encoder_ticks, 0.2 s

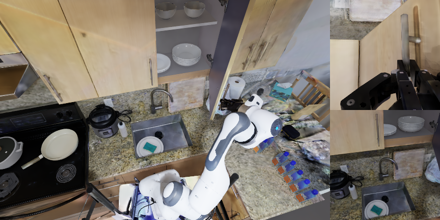R joints 10 -46 -53 -92 14 101 -53, 258 -401 874, 87 16 -47, -17 98 0, 12. Camera -342 21 1596, 63 -10 -77, -16 -99 0
2161,1522,1447,1002,2203,3192,1448,12

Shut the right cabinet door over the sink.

2161,1526,1447,1005,2205,3187,1450,0
